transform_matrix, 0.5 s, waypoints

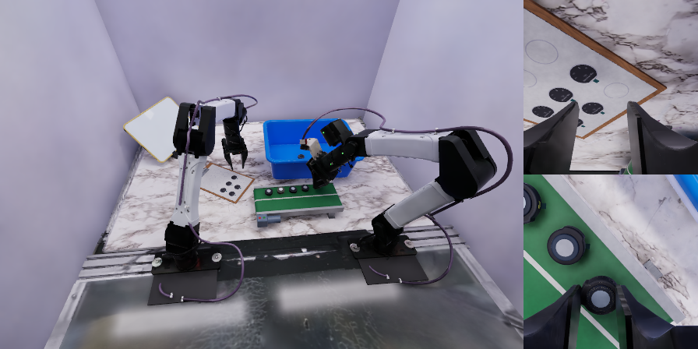R 229 -140 85, 35 44 -83, 77 -63 -1, 28. L 376 147 58, 3 -3 -100, 15 -99 3, 39. Camera -386 112 710, 73 -6 -68, -8 -100 0
right matrix: 0.529 0.773 0.351 0.229 0.637 -0.634 0.437 -0.140 0.561 -0.008 -0.828 0.085; gripper: 0.028
left matrix: 0.988 0.154 0.028 0.376 0.155 -0.987 -0.031 0.147 0.023 0.035 -0.999 0.058; gripper: 0.039

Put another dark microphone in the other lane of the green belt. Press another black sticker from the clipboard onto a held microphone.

right matrix: 0.542 0.761 0.355 0.231 0.627 -0.648 0.433 -0.142 0.560 -0.012 -0.828 0.071; gripper: 0.015
left matrix: 0.982 0.191 -0.017 0.369 0.191 -0.982 0.005 0.166 -0.016 -0.008 -1.000 0.042; gripper: 0.040
